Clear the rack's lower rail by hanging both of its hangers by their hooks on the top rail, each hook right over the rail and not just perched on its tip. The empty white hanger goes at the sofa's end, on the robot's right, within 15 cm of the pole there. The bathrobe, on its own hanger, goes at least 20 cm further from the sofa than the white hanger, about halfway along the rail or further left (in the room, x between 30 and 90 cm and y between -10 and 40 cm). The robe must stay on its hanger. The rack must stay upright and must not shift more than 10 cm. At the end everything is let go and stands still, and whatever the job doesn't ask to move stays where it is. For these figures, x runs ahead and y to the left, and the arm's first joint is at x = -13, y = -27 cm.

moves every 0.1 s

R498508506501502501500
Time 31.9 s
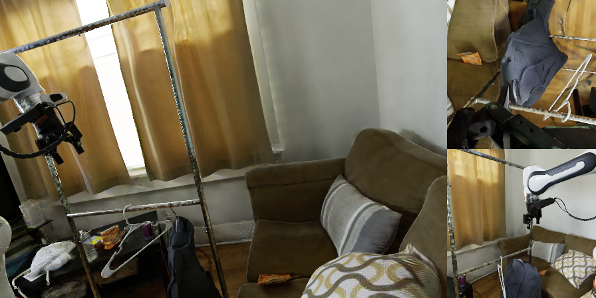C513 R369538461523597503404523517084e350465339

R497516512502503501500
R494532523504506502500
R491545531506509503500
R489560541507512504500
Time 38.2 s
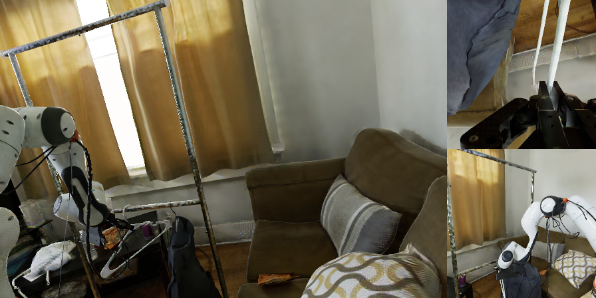C513 R365639532539571559417499556007e369503429

R500491499
R500482498
R498473496
R497465494
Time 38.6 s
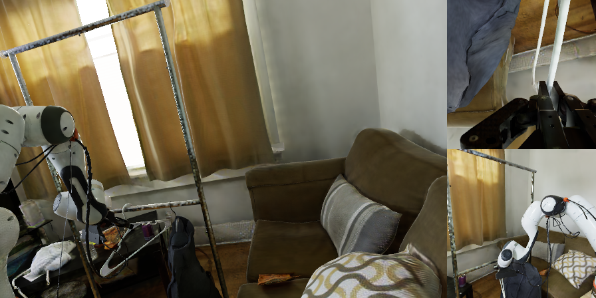C513 R364636533539572558417499556007e369502428

R492462482
R488462471
R488464457498503501493
R490464447497507502493
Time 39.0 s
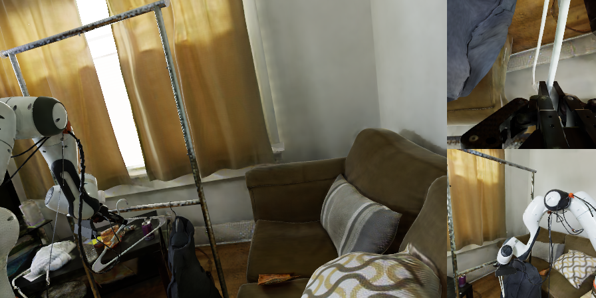C513 R360629528537573557417498556007e368494423

R494461433494513504493
R498457422493517505493
R502451416491520505493
R507446414491521505493
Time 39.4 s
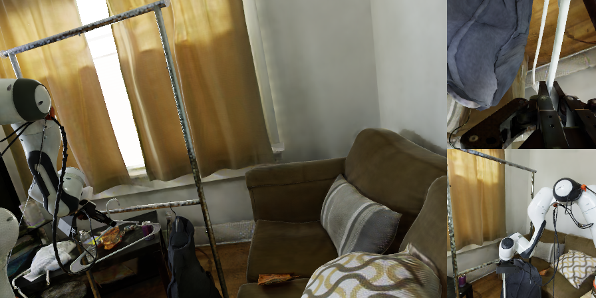C513 R356620511538581545428496569007e366483412

R514440423491520505493
R519435433492519504493
R527425446494514503493
R531418456495509502493
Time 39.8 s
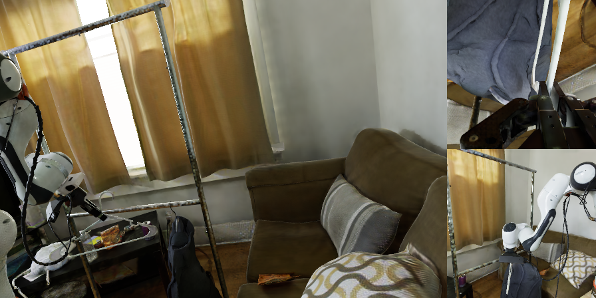C513 R359603497537588531440498580007e365470395

R536410468496505501493
R539406476497504501493
R540405482497503501493
R539406487497503501493
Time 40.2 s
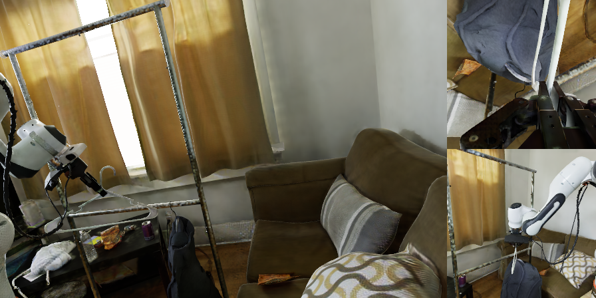C513 R369577495535590527442498582007e362463375

R539407490496503502493
R537408495496503503493
R536409498496503504493
R534410500495503504493
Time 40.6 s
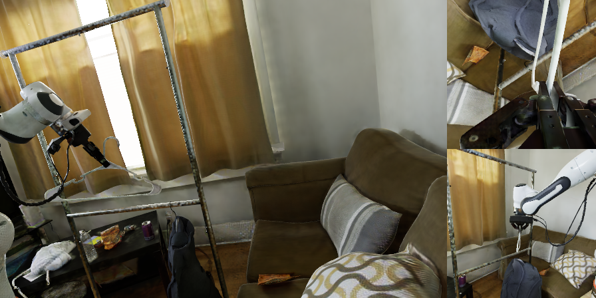C513 R380550496533591525444498583007e360462363

R534411500495503505493
R533411500495503505493
R533411500497499503493
R533411500498496502493
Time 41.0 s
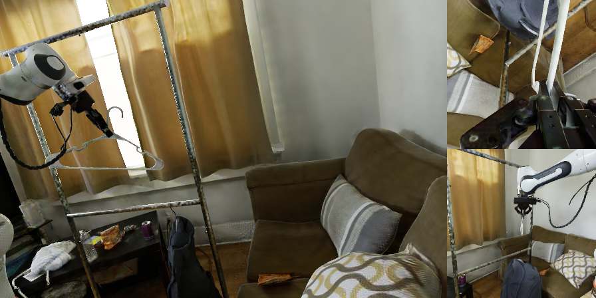C513 R391523497530592523443498582007e361461361

R533412500502490498493
R533412499504486496493
R533413496506483494493
R533413493507482494493
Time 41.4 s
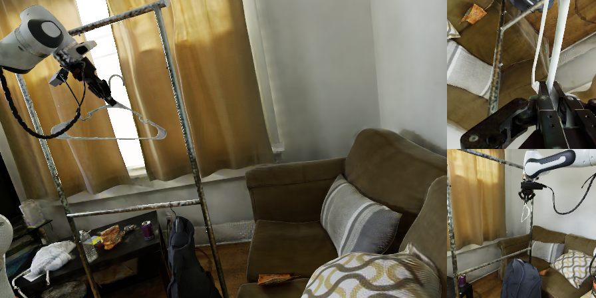C513 R401496500531589534431496572007e362461360

R533413491508481494493
R534412492508481494493
R534413493509481493493
R535413496509480493493
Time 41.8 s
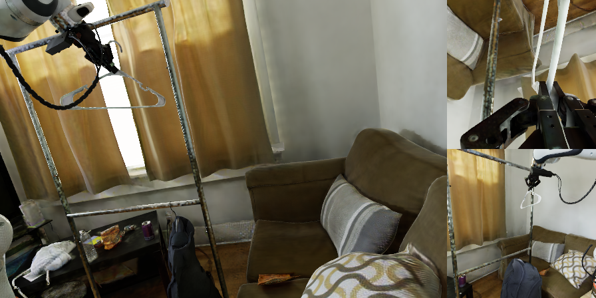C513 R411469498529582549417496556007e363461357

R534414498509480493493
R534414501509480493493
R532424509509481494493
R530434516507481494493
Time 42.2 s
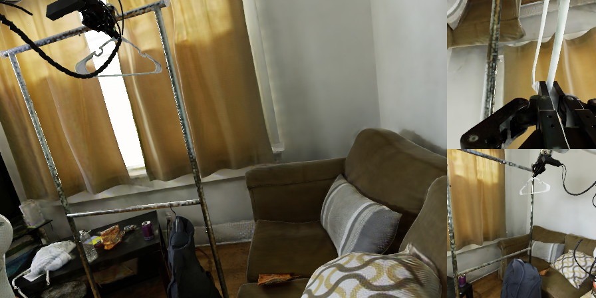C513 R421444496524573564407498537007e367461360

R527454529504487497493
R524468540501493499493
R520484550498497500493
R518494557
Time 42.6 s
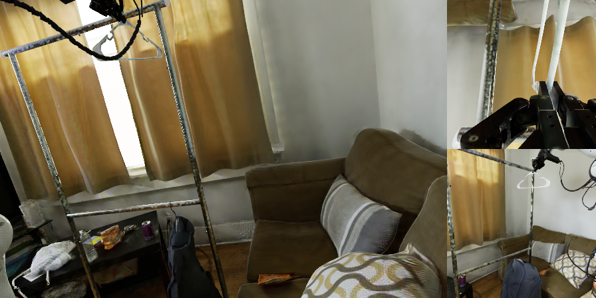C513 R428434505520570569404499528007e373464374

R516502554
R515506548
R513511537
R510514528e513517532
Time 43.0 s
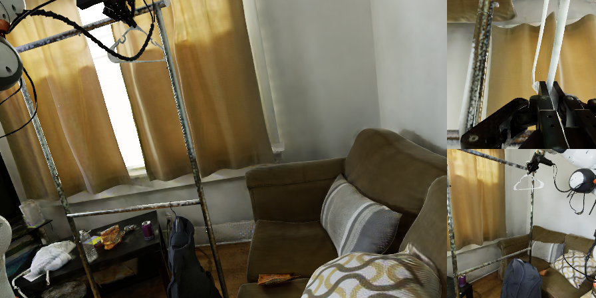C513 R432436519519571568404500527007e379470392

R506519516e500502504
R502521507e492492486
R500522501
R498525496
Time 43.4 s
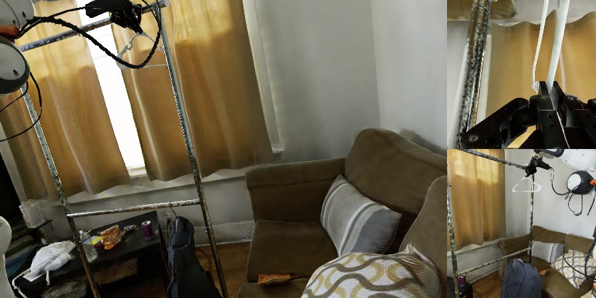C513 R434441524519570569404500527007e380471394

R496521492
R495516490
R494511490
R495508491
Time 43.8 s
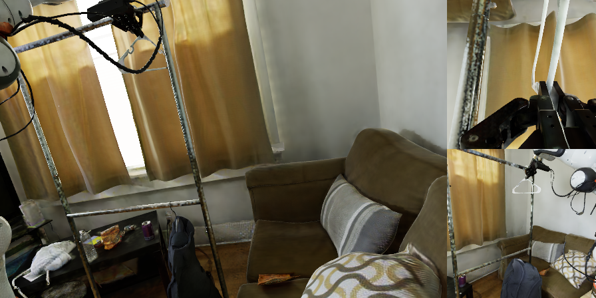C513 R434444524519570569404499527007e379469390

R495507492
R496507493
R496507494
R497507496
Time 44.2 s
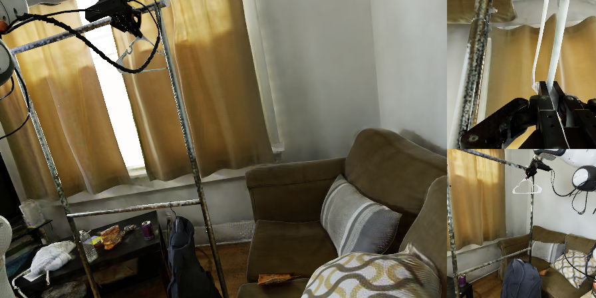C513 R433444522519571568404501527007e377468388

R499505498
R501503500
R501501501
R502500501
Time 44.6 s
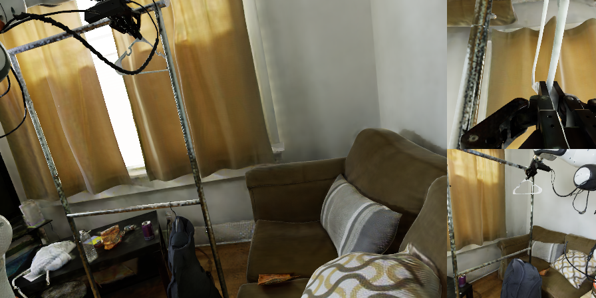C513 R432446521519571567404500528007e377468387

R501499501
hold
hold
hold
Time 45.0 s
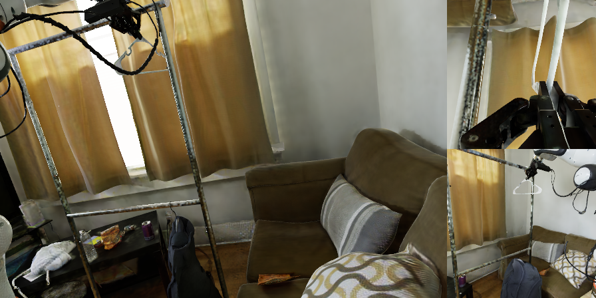C513 R432446521520571567404499528007e377468387

hold
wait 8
R500499500501500500540
R500499498500500500540
R499500497500500500540
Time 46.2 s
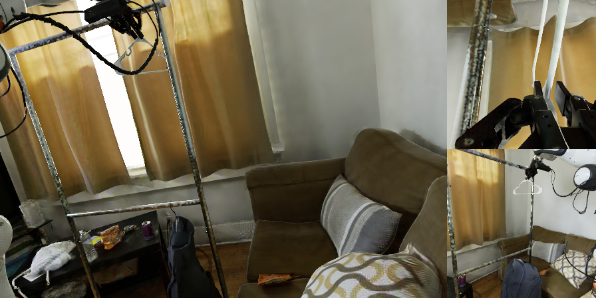C513 R433445521520571568404499528022e377468387

R498500495500500500532
R496498487500500500523
R493495478500500500514
R484493464500500500505
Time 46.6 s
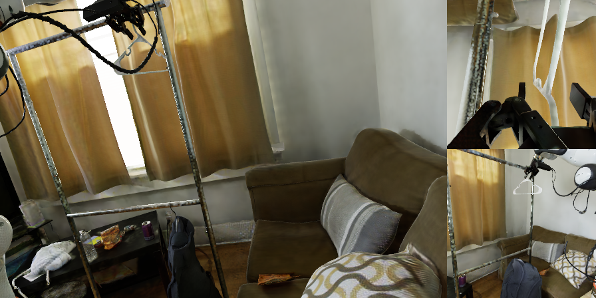C513 R432443520521571568404500529050e376467385

R475494452
R453503452
R433512455
R415527465
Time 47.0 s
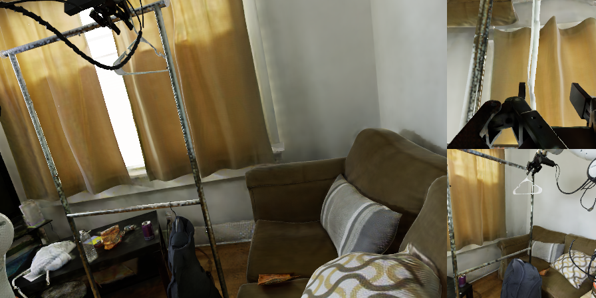C513 R422440509521570568404500530050e371463372

R405539472
R414560483499494501505
R426578491499490500505
R450594500500487500511
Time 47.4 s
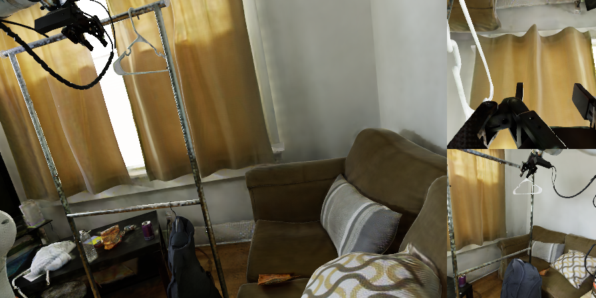C513 R398452507516570569403499523055e365461358

R466603507500486500507
R474606511500484500512
R477605513500482500506
R479601513501482500510
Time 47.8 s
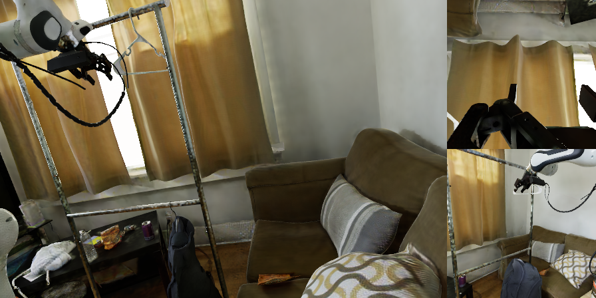C513 R390481514507571570400499510069e365461354

R479598514501481500506
R482596514501481500511
R486595514501482500506
R493590511502484499508
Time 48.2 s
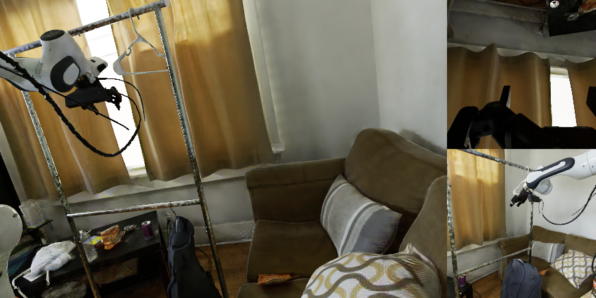C513 R385509519493571570400498492080e368461359

R499586508502485499500
R507582503502490499500
R512579499502494499500
R517572495503497498500
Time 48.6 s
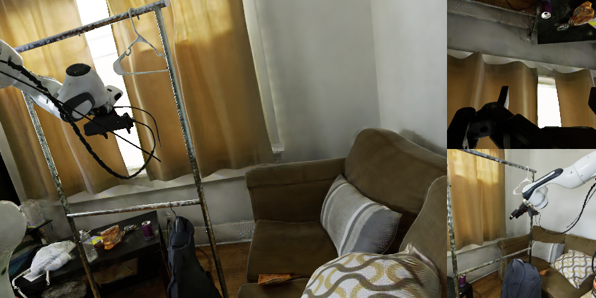C513 R386534522486570570401497483084e370462368

R520567492502498498500
R523562489502498498500
R525558488502498498500
R528559486502499498500
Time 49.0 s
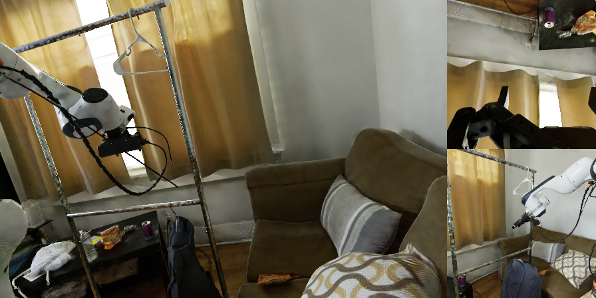C513 R393553520485569571402498482084e369464376

R528561486502499498500
R526561486502499498500
R525560487503499499500
R524556488505502499500
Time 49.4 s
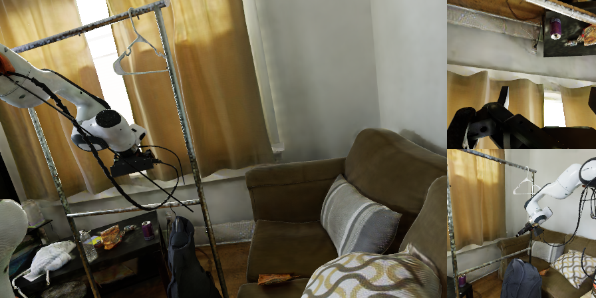C513 R400571515486568572402498483084e368466385

R525552489507505498500
R526552489508507498500
R526553489509508497500
R529559486510510497500
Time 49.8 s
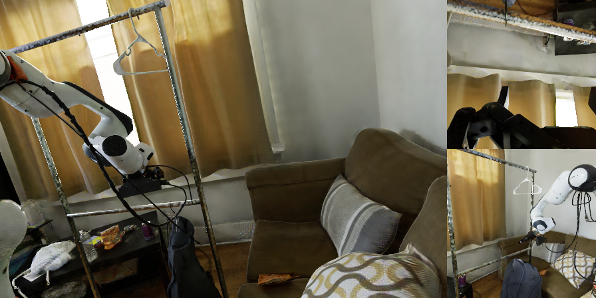C513 R406586512492563577401500490084e368470394

R531566483510511497500
R530566480509511497500
R529562479508510497500
R523549482507508497500
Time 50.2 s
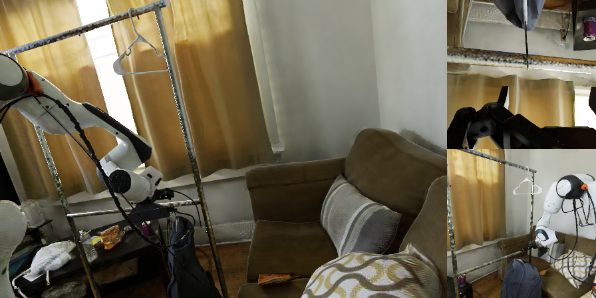C513 R414605509500556583400501500084e368477405

R518536485506507497500
R512520489504505497500
R508509492503503498500e497505506
R506501493502502498500e497500501
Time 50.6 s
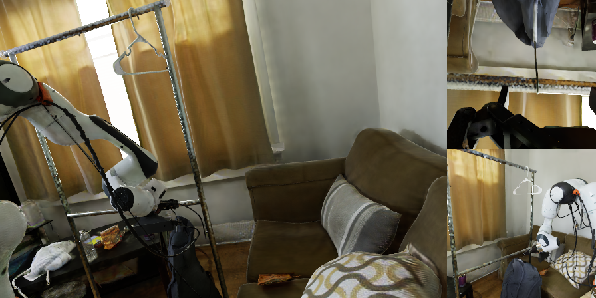C513 R417612507504553585400502503084e367481411

R505498494502502498500
R502499494
R501500493
R500501493
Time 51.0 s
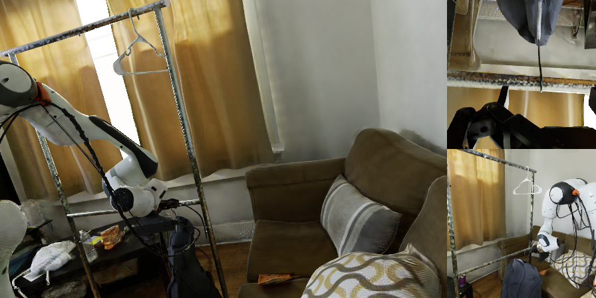C513 R418612507505552585400502504084e366481411

R500500494
R500499496
R500497498
R499497500
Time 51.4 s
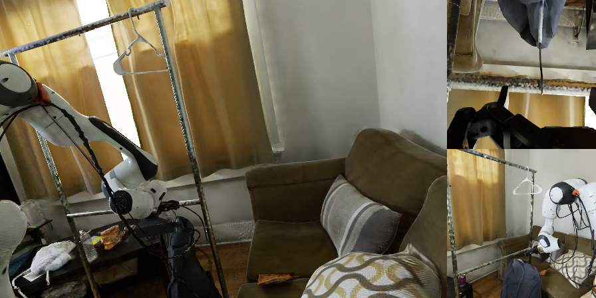C513 R418613505506552585400503505084e366481411

R499497501
R499497501
R499497500
R500497500
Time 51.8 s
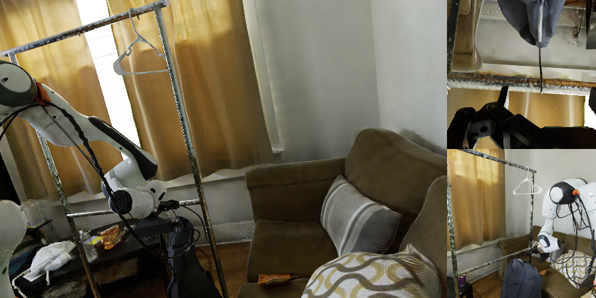C513 R418612506506552585400503505084e366481411

R500498500
hold
hold
hold
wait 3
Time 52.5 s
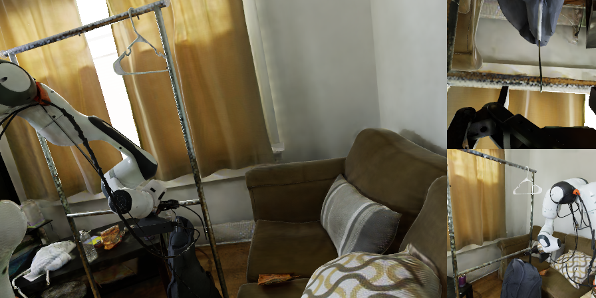C513 R418612506506552586400503505084e366481411

R501508506499500500488
R501516512499500500488
R502529522499500500470
R503542533499500500479e482545544
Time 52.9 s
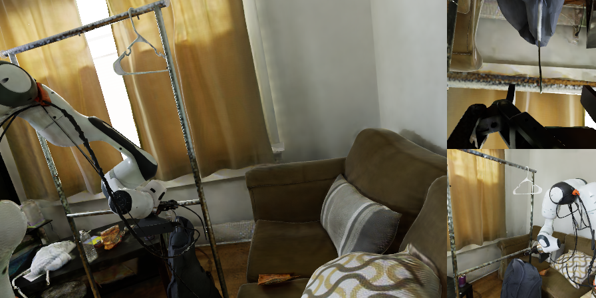C513 R418613507506551586400503505066e366483413

R504547539499500500468e480553549
R504550541499500501478
R504545540499500501481
R505539539499500502490
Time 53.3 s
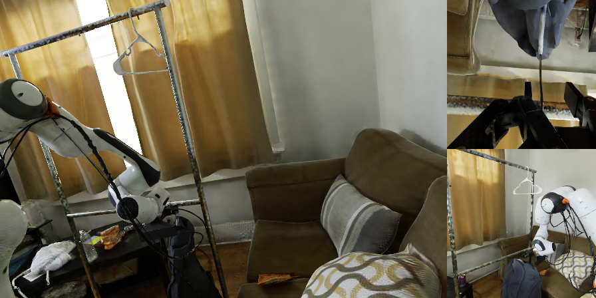C513 R418622516507551586400505505035e362492422

R505534538499500502486
R504532538499500503492e489545528
R504530534499501503489e490542525
R503530530498501503500
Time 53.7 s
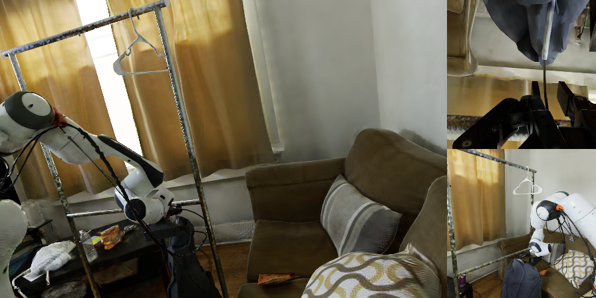C513 R419626524506550586400504504021e361500427

R502526522498501502500
R502522514498502502500
R502518509498502502500
R501516506497502502500
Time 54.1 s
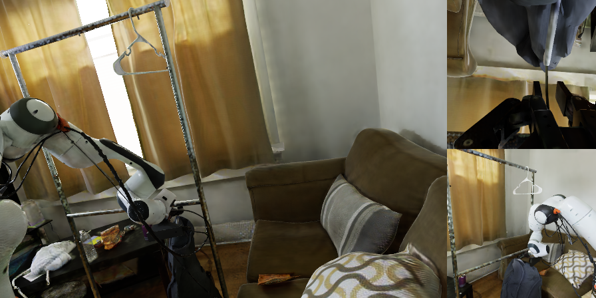C513 R419629527506550586400505504020e360504429

R501514505497502502500
R501514505497502502500
R500513504498501502480
R500511503499500501480
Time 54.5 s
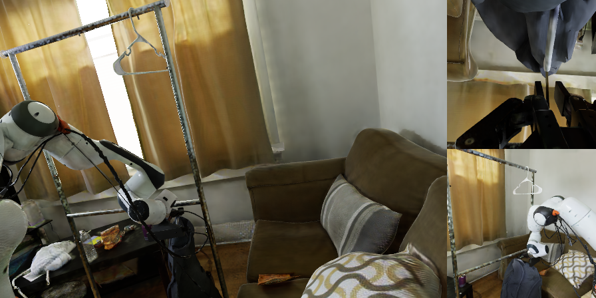C513 R419631528506552585400503505012e359506430

R500507502499500501483
R501503500500500500492
R501503500500500500493
R501502500500500500493
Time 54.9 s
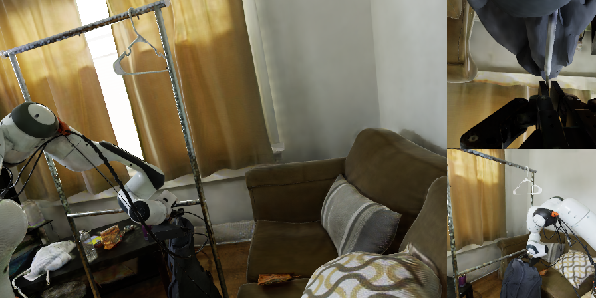C513 R419632529506552585400503505007e358507431

R501502500
R501502500
R501502500
R501502500
R501499499
R501495498
R501493497
R501491497
R500491497
R500492497
R500491497
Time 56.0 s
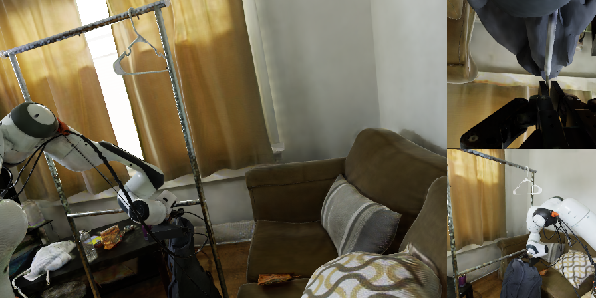C513 R419632529506552585400503505007e358507431

R500491497
R500491497
R500491497
R500492498
R500492498
R499492498
R499492498
R498492499
